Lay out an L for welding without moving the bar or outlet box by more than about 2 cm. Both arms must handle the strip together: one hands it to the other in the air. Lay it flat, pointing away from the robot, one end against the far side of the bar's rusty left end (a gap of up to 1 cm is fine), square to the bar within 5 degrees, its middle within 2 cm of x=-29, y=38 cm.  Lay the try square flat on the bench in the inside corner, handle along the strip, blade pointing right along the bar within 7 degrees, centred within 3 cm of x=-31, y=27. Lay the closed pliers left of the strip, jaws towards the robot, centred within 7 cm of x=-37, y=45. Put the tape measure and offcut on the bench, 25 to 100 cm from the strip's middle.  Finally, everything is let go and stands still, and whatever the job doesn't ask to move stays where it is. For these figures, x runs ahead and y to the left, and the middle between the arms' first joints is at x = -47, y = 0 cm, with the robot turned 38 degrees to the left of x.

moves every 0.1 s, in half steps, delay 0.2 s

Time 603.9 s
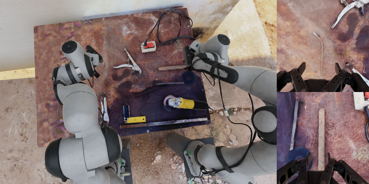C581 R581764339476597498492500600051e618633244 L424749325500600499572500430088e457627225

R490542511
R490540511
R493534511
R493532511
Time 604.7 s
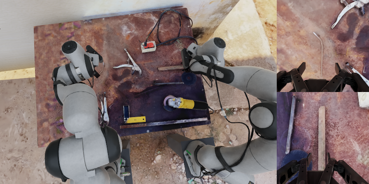C581 R579770338475597498492500600051e618636247 L424749325500600499572500430088e457627225

R496524512
R496522512
R496520512
R496520512
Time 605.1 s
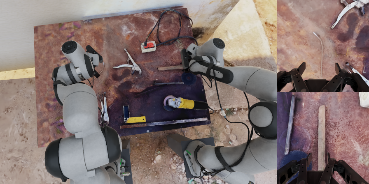C581 R579771338475597498492500600051e618636247 L424749325500600499572500430088e457627225

R496518512
R496512512
R496506512
R498500508
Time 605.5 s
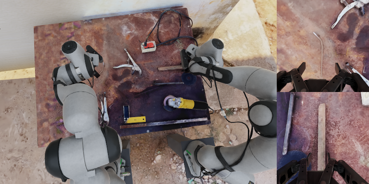C581 R579773339475597498491500600051e619638248 L424749325500600499572500430088e457627225

R498496504
R496494498
R497494495
R499494494
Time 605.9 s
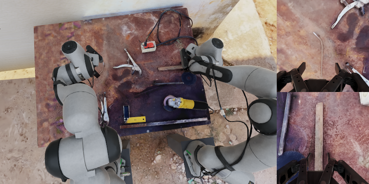C581 R578775340474597498492500600051e620639250 L424749325500600499572500430088e457627225

R503496493
R505496492
R505498492
R505498492
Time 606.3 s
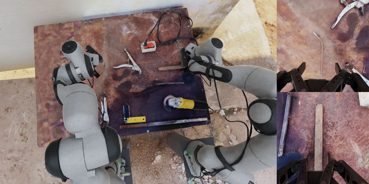C581 R577774341474597498491500600051e620639250 L424749325500600499572500430088e457627225

R505498492
R506496494
R504496495
R504496495
R502496496
R502496496
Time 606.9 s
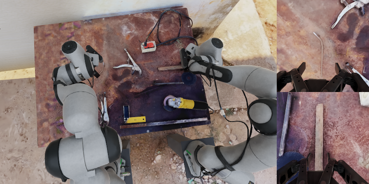C581 R578774340474597498492500600051e620639250 L424749325500600499572500430088e457627225

R501496497
R500498496
R500500496
hold
hold
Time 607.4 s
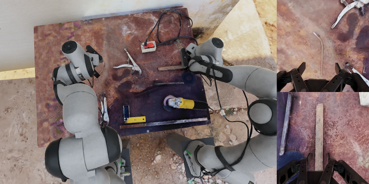C581 R578774340475597498492500600051e620639249 L424749325500600499572500430088e457627225

hold
hold
hold
R499500503501500502460
R499500503501500502460
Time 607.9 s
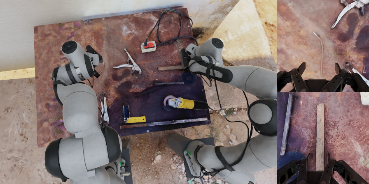C581 R578774339475597497491501600051e620639249 L424749325500600499572500431088e457627225

R499500503501500502460
R498500501501500502469
R497500502501500502477
R497500502501500502477
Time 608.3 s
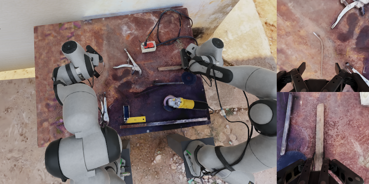C581 R578774339475597497492500600023e620639249 L424749325500600499572500431088e457627225

R497500502501500502477
hold
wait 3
R496454500
R492406498
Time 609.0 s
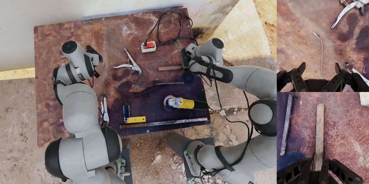C581 R578774340474597498492500600023e620638249 L424749325500600499572500431088e457627225

R474374488498502501490
R461356474496504498490
R443372459497504495490
R429396452497506495490
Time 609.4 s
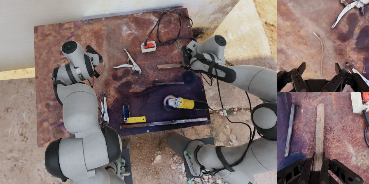C581 R575764341472596499493499600023e619635245 L424749325500600499572500430088e457627225

R423428446497510495490
R423450448495512496490
R448468464496512498490
R443476471499512498490
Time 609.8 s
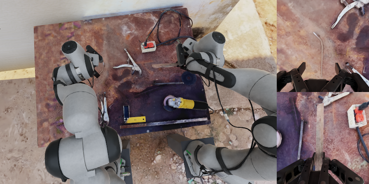C581 R564749335473596499494499600023e612625237 L424749325500600499572500430088e457627225

R436478475499514498490
R447480485500512500490
R436480482502512499490
R429478479502512499490
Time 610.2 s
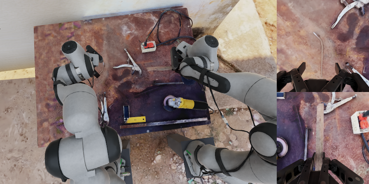C581 R555748329474596498497501600023e607622234 L424749325500600499572500430088e457627225

R417480475502514499490
R410480470502514499490
R407480469503514498490
R408478471502516496490
